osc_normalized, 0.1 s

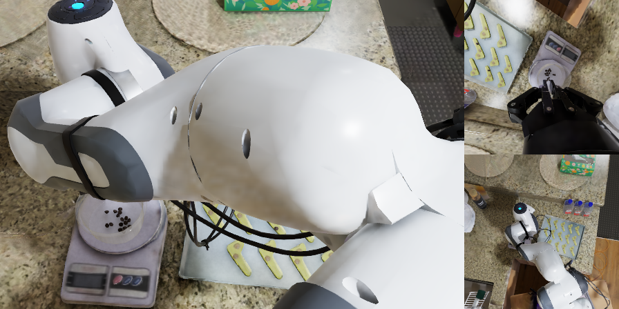R 557 163 127, -2 1 -100, -1 100 1, 13. Camera 90 180 812, 55 -24 -80, -37 -93 2

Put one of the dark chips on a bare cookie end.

[0.006, 0.007, -0.007, 0.000, 0.000, 0.000, 0.71]
